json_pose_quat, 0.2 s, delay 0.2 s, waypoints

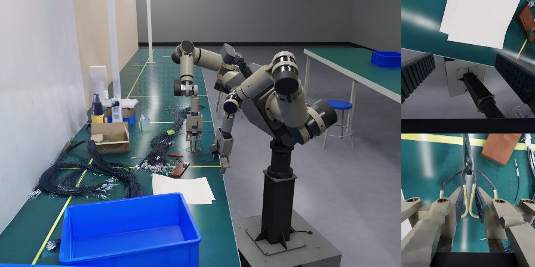R 432 -206 69, 6 4 -100, 96 -27 4, 17. L 471 241 164, 1 -34 -94, 0 -94 34, 76. Base. Head -21 66. Camera 1049 1624 859, -32 -88 -34, -94 34 0
{"right": {"position": [0.432, -0.206, 0.069], "rotation": [0.000, 0.795, 0.606, 0.037], "gripper": 0.017}, "left": {"position": [0.471, 0.241, 0.164], "rotation": [0.174, 0.985, 0.002, 0.002], "gripper": 0.076}, "base": [0.000, 0.000, 0.000], "head": [-0.358, 1.150]}

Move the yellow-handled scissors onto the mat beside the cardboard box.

{"right": {"position": [0.533, -0.235, 0.077], "gripper": 0.000}, "left": {"position": [0.471, 0.242, 0.164], "rotation": [0.175, 0.985, 0.001, 0.003]}, "head": [-0.356, 1.146]}
